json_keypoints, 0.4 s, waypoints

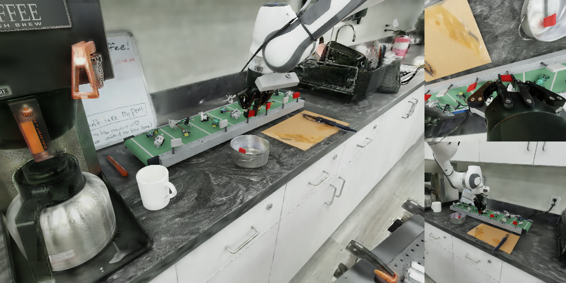R 666 96 82, 21 -2 -98, 11 99 0, 30. Camera 46 625 425, 75 -45 -49, -52 -86 -1
{"arm": {"points": [640.6, 98.5, 199.3, 662.8, 70.8, 82.0, 668.5, 120.9, 82.1]}}

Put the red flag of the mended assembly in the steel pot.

{"arm": {"points": [634.0, 102.8, 244.3, 655.2, 90.8, 126.4, 657.2, 110.7, 126.4]}}
